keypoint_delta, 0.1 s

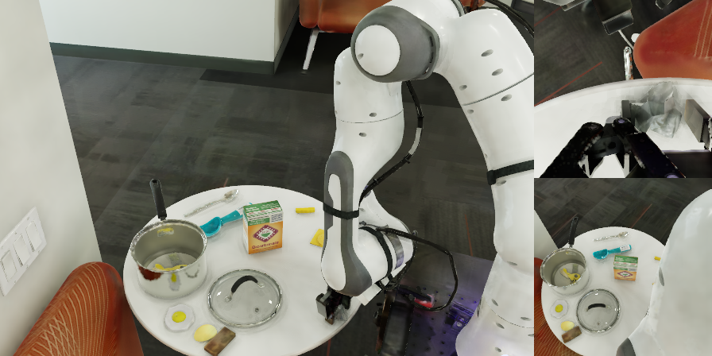R 159 963 807, 0 100 0, -69 0 -73, 54. Camera 973, 0 59 81, 100 0 0

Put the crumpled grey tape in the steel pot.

R501501500474500469530500529
